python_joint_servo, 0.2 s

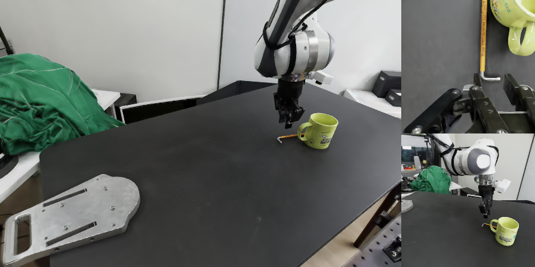R joints 12 34 -33 -119 20 148 -106, 536 -244 71, -4 -14 -99, -96 29 -1, 33. Camera 130 377 479, 69 -46 -56, -54 -84 3
arm.servo_j([0.204, 0.598, -0.579, -2.076, 0.343, 2.582, -1.857])
arm.gripper.move(0.033)

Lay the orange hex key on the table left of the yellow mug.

arm.servo_j([0.163, 0.661, -0.548, -2.027, 0.367, 2.587, -1.864])
